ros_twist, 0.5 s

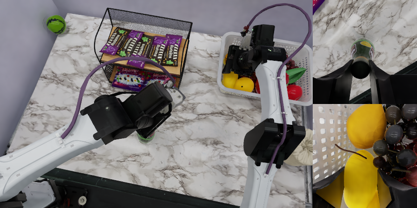R 580 -248 52, 44 17 -88, 10 -98 -14, 50. L 279 26 173, 36 -28 -89, -64 -77 -2, 27. Camera 134 -29 779, 32 7 -94, 18 -98 -1

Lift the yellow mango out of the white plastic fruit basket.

right_twist: {linear: {x: 0.001, y: -0.002, z: 0.000}, angular: {x: 0.00, y: 0.00, z: -0.02}}
right_gripper: {position: 0.030}
left_twist: {linear: {x: -0.011, y: -0.021, z: -0.053}, angular: {x: -0.01, y: 0.00, z: -0.02}}
left_gripper: {position: 0.000}
